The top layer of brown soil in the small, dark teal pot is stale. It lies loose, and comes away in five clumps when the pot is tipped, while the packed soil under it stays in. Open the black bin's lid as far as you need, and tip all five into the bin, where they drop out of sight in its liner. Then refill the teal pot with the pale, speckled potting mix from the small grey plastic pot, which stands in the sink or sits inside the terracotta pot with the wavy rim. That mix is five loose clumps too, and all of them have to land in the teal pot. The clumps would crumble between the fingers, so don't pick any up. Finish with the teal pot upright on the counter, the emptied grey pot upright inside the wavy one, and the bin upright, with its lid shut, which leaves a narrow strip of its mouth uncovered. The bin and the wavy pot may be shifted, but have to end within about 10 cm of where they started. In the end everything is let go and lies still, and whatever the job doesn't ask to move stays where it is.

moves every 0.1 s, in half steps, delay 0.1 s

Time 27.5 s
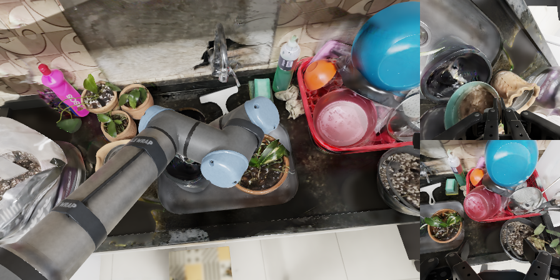C565 R596628304503589545600497498087 L464685319434575501439447441007

L466484497483508508493
L480490499491504505493
L488496500
L494498501
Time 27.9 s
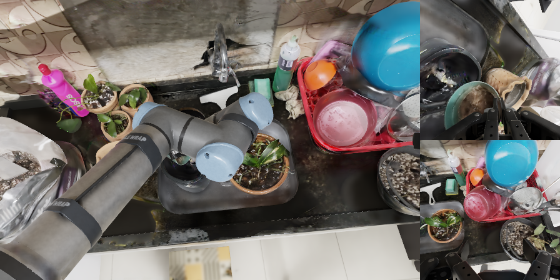C565 R596628304503589545600497498087 L460684319432573498439441447006

L496498501
hold
hold
hold
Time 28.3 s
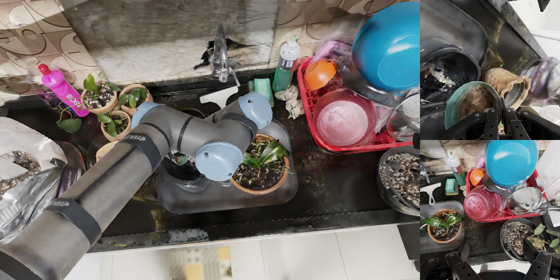C565 R596628304503589545600497498087 L459683319432573498439441447006

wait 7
L500512500501500504493
L500524498505502509493
L498534498508502515493
L499544496508502517493
L499548496509502520493
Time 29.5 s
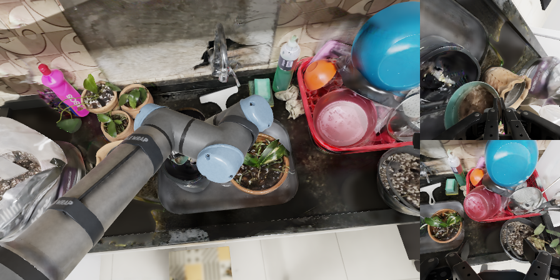C565 R596628304503589545600497498087 L459686319429570500441440446006

L501550496509502522493
L501550496509502522493
L501550494509502522493
L501550494509502522493
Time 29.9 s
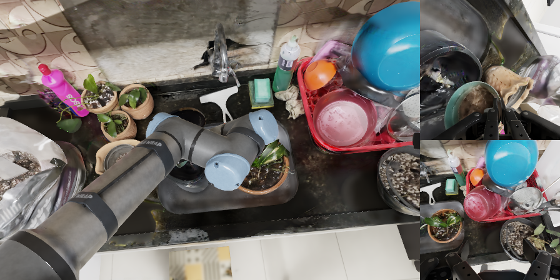C565 R596628304503589545600497498087 L459691319423564503446438443006

L501548494509500522493
L501540496508500517493
L501536496509500520493
L499534496509500522493
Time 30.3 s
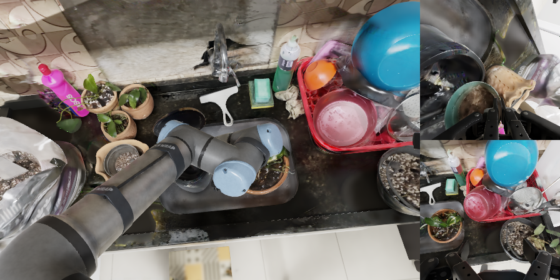C565 R596628304503589545600497498087 L459696319418558505451436441006

L500532498511502524493
L500530498512502526493
L500528498512502528493
L500526498512502526493
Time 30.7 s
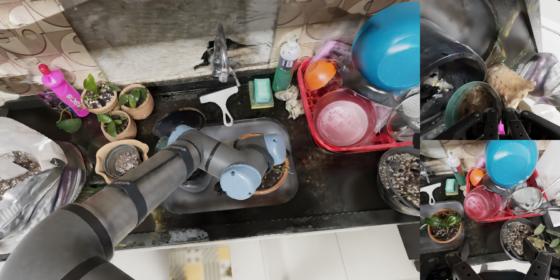C565 R596628304503589545600497498087 L459700318413549508457435438006

L502520498512500528493
L502514498514500530493
L507508497516500533493
L509504495515500535493
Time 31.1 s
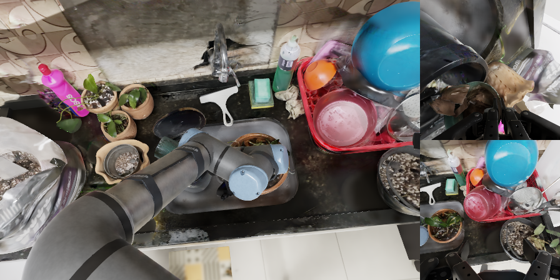C565 R596628304503589545600497498087 L459702318408538510465434434006

L511500495517502535493
L513500494517502535493
L511500495512502528493
L511500495510502526493
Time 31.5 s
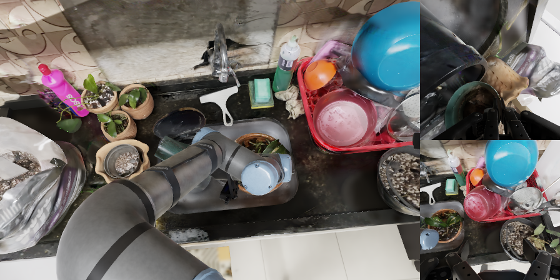C565 R596628304503589545600497498087 L460702317404524513475435429006

L511498495511502524493
L509498495509502522493
L508498497508502517493
L508498497508500515493
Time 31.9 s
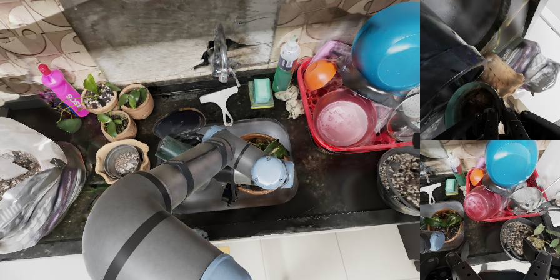C565 R596628304503589545600497498087 L461701317402514514480436426006

L508500497506500515493
L508500497506500513493
L507500495506500515493
L507498495506502515493
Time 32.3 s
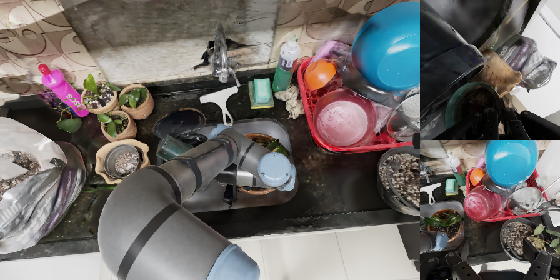C565 R596628304503589545600497498087 L462701317401508514484437424006

L507498497505502511493
L507498497505502511493
L507500497505500511493
L508500497504500513493
